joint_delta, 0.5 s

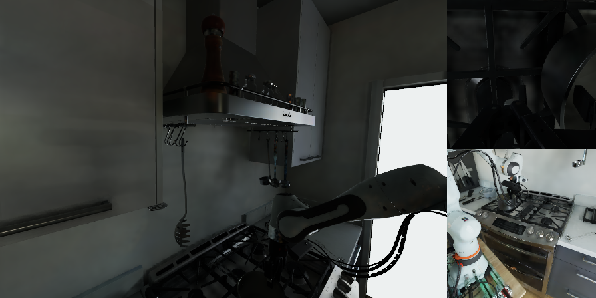R joints 14 -2 6 -127 11 126 -5, 479 212 132, -5 15 -99, -32 94 16, 55. Camera -6 688 703, 89 -45 -9, -45 -89 2

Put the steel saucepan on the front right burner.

R499508502508513499493501
